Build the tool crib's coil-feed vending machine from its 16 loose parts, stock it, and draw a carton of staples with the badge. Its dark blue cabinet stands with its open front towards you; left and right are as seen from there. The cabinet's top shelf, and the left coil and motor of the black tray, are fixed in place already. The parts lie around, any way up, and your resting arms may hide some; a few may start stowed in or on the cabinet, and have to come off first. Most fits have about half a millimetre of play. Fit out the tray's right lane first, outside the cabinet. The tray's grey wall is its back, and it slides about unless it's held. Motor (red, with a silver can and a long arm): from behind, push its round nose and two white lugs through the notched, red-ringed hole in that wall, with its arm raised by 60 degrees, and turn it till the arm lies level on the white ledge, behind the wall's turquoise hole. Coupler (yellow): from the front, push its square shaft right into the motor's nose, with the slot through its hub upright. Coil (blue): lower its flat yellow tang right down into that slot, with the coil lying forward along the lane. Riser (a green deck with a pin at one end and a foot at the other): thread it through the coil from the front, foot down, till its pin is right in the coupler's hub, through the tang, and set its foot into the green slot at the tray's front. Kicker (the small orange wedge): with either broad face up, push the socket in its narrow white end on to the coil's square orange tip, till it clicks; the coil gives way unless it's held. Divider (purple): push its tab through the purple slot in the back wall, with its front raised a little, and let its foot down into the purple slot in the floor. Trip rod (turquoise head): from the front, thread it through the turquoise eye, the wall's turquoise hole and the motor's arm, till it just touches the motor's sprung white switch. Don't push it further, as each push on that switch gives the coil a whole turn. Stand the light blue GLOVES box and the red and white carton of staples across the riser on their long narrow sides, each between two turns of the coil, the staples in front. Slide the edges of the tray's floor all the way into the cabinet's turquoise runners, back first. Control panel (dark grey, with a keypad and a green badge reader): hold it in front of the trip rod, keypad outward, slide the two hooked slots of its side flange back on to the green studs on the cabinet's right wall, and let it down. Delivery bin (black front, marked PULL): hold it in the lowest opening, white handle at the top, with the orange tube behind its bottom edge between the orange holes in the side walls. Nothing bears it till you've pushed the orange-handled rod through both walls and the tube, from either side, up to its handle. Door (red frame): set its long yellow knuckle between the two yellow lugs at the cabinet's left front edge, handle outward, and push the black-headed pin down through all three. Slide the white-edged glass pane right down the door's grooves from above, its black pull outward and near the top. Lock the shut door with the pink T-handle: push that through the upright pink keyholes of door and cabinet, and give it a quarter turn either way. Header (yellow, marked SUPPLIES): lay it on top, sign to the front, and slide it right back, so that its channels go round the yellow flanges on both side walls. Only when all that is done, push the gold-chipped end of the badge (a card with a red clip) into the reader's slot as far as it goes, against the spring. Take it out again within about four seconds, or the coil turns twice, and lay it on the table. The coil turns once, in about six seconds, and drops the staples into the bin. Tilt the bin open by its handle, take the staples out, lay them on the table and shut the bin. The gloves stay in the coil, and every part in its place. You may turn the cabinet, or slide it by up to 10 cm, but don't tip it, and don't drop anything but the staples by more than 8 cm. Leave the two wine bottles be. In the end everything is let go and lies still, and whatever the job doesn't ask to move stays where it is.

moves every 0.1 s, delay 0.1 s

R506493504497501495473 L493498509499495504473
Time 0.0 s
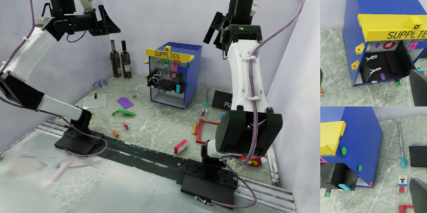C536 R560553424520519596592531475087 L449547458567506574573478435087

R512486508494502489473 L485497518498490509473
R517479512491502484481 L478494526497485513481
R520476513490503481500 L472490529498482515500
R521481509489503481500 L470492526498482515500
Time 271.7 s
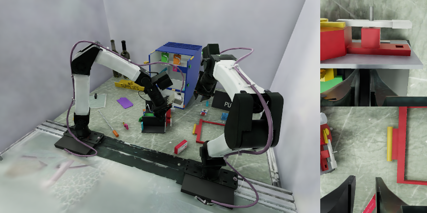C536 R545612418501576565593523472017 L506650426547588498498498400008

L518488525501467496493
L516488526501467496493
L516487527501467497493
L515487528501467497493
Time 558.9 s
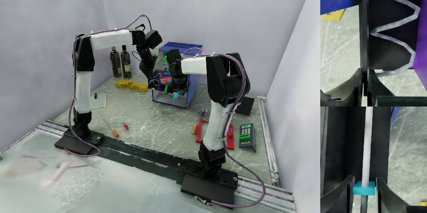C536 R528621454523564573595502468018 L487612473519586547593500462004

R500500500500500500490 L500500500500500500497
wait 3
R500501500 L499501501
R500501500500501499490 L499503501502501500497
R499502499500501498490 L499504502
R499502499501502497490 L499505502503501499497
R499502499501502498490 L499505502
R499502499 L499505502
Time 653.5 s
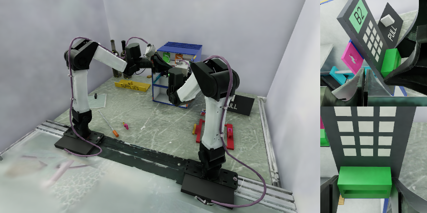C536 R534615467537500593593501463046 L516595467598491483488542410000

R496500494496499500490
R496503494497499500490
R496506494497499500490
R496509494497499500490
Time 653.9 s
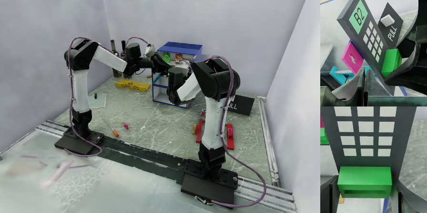C536 R534615467537501593593500463046 L516595467598491482488542410000

R496512494497499500490
R496515494497499500490
R496518494497499500490
R496517494497499500490
R496520494497499500490
R496523494496499500490
R496522494496499500490
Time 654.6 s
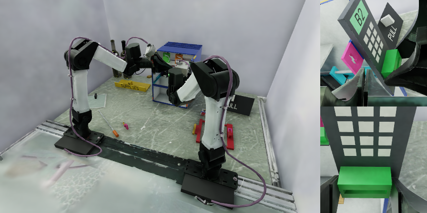C536 R534615467537500593593500463046 L516595467598491482488542410000

R495522494495498501490
R495522494495499501490
R495522494495499501490
R496522494495499501490
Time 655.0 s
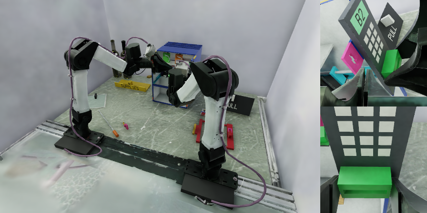C536 R534615467537499593593501463046 L516595467598491482488542410000

R496522494495499501490
R495522494495498501490
R496522494495499501490
R495522494495499501490
R495519493494499501490
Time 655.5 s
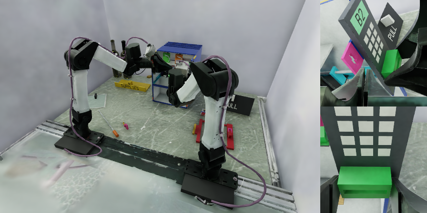C536 R534615467537499593593501463046 L516595467598491482488542410000

R495516493494499501490
R495514492494499501490
R495511492494499501490
R494509492494499501490
R494506491494499501490
R494503491495499501490
R494500491495499500490
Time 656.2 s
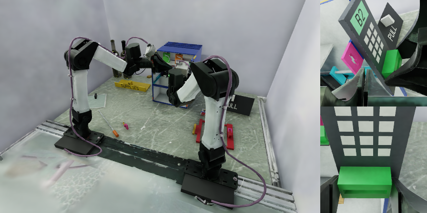C536 R534615467537500593593501463046 L516595467598491482488542410000

R494501491495499500490
R494501491496499500490
R494504491496499500490
R494507491496499500490
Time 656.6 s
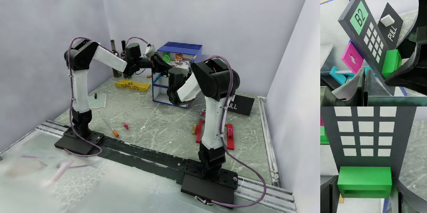C536 R534615467537501593593501463046 L516595467598491482488542410000

R494510491496499500490
R494513491496499500490
R494516491496499500490
R494519491497499500490
R494519491496499500490
R494522491496499500490
R494525491496499500490
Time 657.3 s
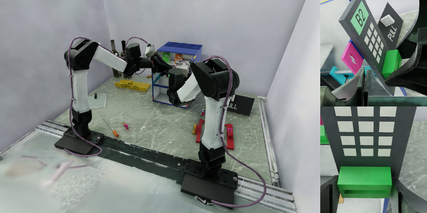C536 R534615467537500593593501463046 L516595467598491482488542410000

R494525491496499500490
R494524491495499501490
R493524491494499501490
R493524491494499501490
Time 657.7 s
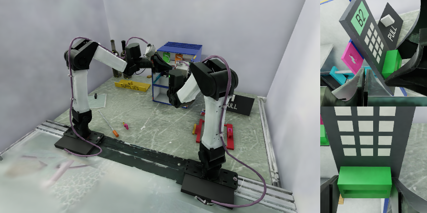C536 R534616467537498593593501463046 L516595467598491482488542410000

R493524491494499501490
R494525491494499501490
R494524491494499501490
R494524491493499501490
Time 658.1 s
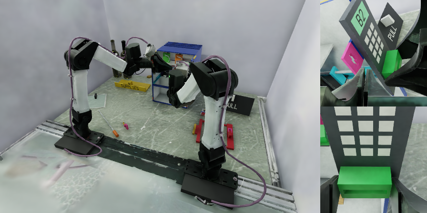C536 R534616467537498593593501463046 L516595467598491482488542410000

R494524491493499501490
R494524491493499501490
R494521492493499501490
R494518493493499501490
R494516493493499501490
R494513494493499501490
R494510495493499501490
R494507495493499501490
R494501496494499500490
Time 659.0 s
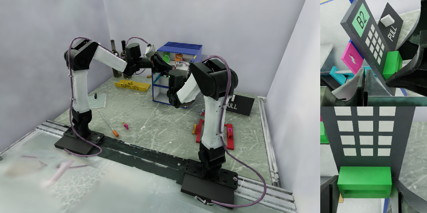C536 R534616467537499593593501463046 L516595467598491482488542410000

R494498497495499500490
R494498497495499500490
R495498497496499500490
R495501497497499500490
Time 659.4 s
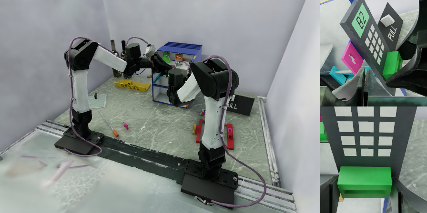C536 R534616467537501593593500463046 L516595467598491482488542410000

R495504497
R495507497
R495509497
R495512496
R495515496
R495518497
R495520496497499500490
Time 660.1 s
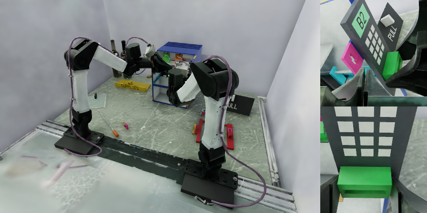C536 R534617467537501593593500463046 L516595467598491482488542410000

R494522496496499500490
R495525496496499501490
R494525496495498501490
R495525496495498501490
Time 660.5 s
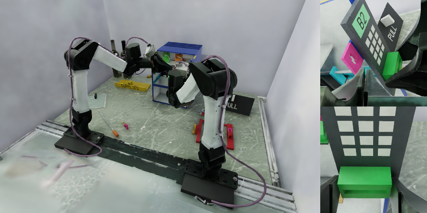C536 R534617467538499593593501462046 L516595467598491482488542410000

R494525496494498501490
R494525496494498501490
R494525496493498501490
R494525496493498501490
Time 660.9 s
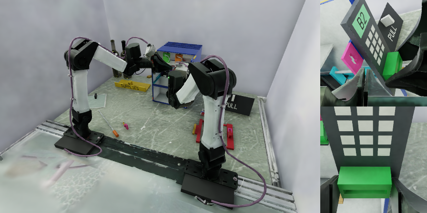C536 R534617467538498593593501462046 L516595467598491482488542410000

R494525496493498501490
R494525496493498501490
R496516497496498501516
R498508499498499500516
R497508499498499500515
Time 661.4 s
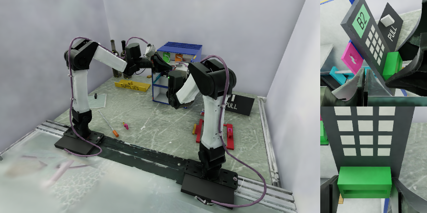C536 R533617467537498593593502463053 L516595467598491482488542410000

R503507496497502498500
R504507496496502497500
R504507496496502497500
R504507496496502497500
R504507496496502497500
R504507496496502497500
R504507496496502497500
R504507496496502497500
R504507496496502497500
R503507496497502497500
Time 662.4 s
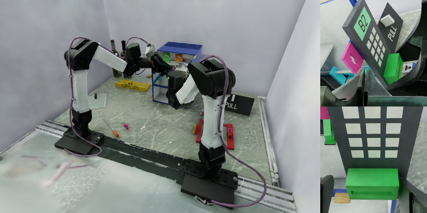C536 R532617468535498594594504465061 L516595467598491482488542410000

R503505496497502498500
R504502497
R505500499
R505498499
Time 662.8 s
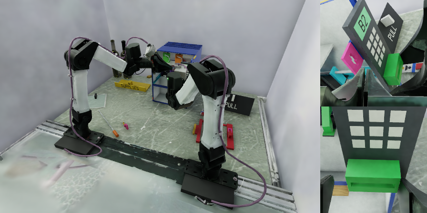C536 R531619467535500594594501465061 L516595467598491482488542410000

R505496499
R504496500
R504496500
R504496500
R503496500
R503496500
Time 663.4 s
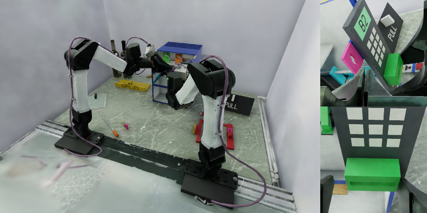C536 R532620467535501594594500465061 L516595467598491482488542410000

R502496500
R501496500
R501496500
R500496501
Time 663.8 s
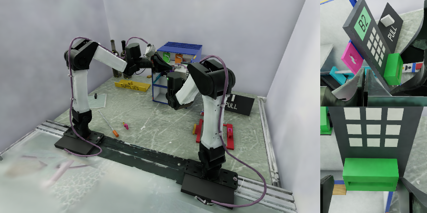C536 R532620467536501593593500464061 L516595467598491482488542410000

R500497501
R499498500
hold
hold
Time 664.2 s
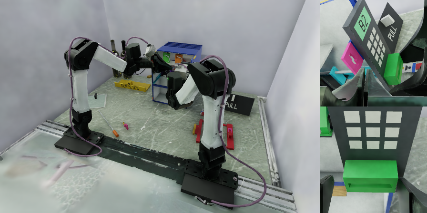C536 R532619467536500593593501464061 L516595467598491482488542410000

hold
hold
R498498490 L490505490502500504538
R496497480 L480510480504501507538
R496497481 L480509480503501507532
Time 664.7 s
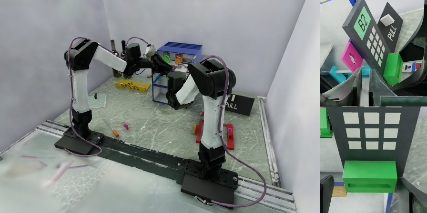C536 R532618466536500593593501464061 L515596467598493483487542410021

R492499480 L474510477505501510500
R492502480 L472515477506501513500
R493507478497500499500 L469525476505501516500
R502507473494500501500 L465529475505501519500
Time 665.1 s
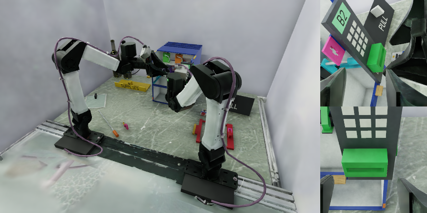C536 R531617459536499593593502464061 L508596459598501482483547413038

R512508470491501502500 L462533477505501520500
R518514469488501503500 L461538479504501521500
R526521471484501504500 L460540480504501522500
R532530475480501504500 L459541482504501523500
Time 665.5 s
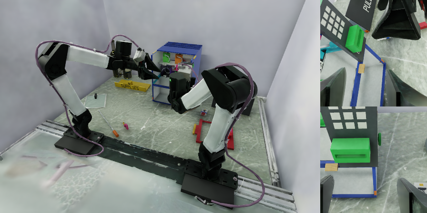C536 R534613451536501593593505464061 L499599452597516481475551417038

R537536476477501504500 L459541482504500524500
R538538480476499505483 L458539482505500523500
R536540483474498506483 L458536483506501523500
R535542485474497506488 L459533484506501522500
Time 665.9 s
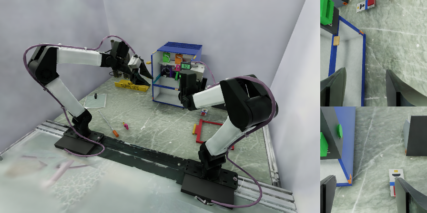C536 R548614445540514590591505459051 L489607447592535482465550421038

R534540489474496508500 L458532485506501522500
R532532493476495509500 L459530486506501522500
R531523498479495510500 L459527487506501521500
R530518503481495510500 L459527488506501521500
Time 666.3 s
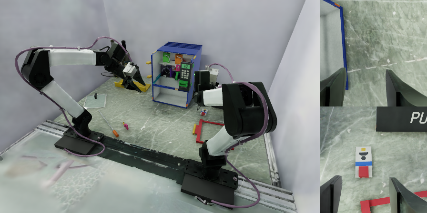C536 R563623441542535584590500455044 L478614443584552484455548424038

R530519506481494510500 L459527488506501522500
R530522507481494509500 L459527488506501521500
R531521509481494509500 L459528488506502522500
R530518512482494509500 L459529487505502522500
